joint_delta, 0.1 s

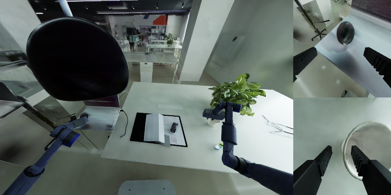R joints -46 78 117 -78 -9 87 -7, 659 -637 75, 23 -28 -93, -43 -89 17, 32. L joints 49 71 -60 -109 13 95 -56, 560 520 204, 63 39 -67, 52 -85 0, 82. Base. Camera 175 1 755, 78 -2 -63, -2 -100 0

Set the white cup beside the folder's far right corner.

R500499500507500493501473 L500500500500500500500501
